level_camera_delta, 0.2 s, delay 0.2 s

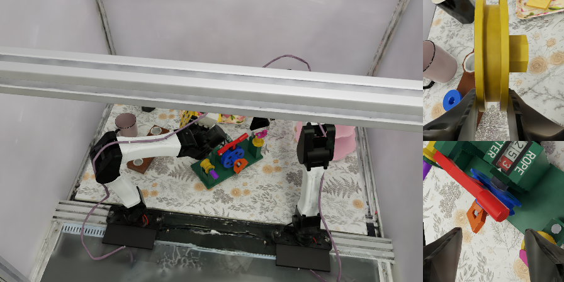R 152 1032 902, -81 58 1, 27 36 89, 52. L -85 1032 877, -16 26 95, 88 48 1, 22. Camera 1262, 0 78 62, 100 0 0

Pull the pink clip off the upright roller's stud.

R561510501530483470501 L456531531493502541478
